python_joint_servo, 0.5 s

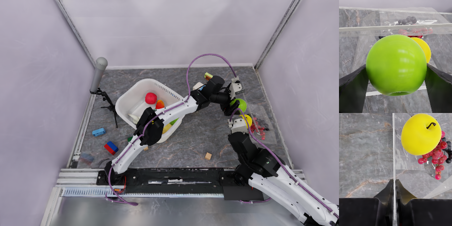R joints 43 25 28 -51 42 10, 172 -290 123, 82 -15 -55, 8 -92 38, 2. L joints -55 143 130 -8 34 8, 318 -296 168, -1 -95 -30, -100 -2 8, 75. Camera -112 15 853, 50 3 -87, 1 -100 -3
right.servo_j([0.751, 0.441, 0.486, -0.886, 0.734, 0.183])
right.gripper.move(0.002)
left.servo_j([-0.955, 2.493, 2.268, -0.145, 0.590, 0.138])
left.gripper.move(0.075)

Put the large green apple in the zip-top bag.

right.gripper.move(0.000)
left.servo_j([-0.974, 2.575, 2.343, -0.120, 0.561, 0.121])
left.gripper.move(0.034)
